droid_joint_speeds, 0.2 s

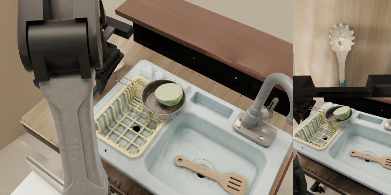R joints 40 121 82 -45 4 36, 276 252 15, 13 1 -99, 8 -100 0, 34. Camera -42 -138 629, 49 34 -80, 57 -82 0

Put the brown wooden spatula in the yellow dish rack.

[0.06, -0.55, -0.15, -0.33, 0.17, 0.54, 0.55]
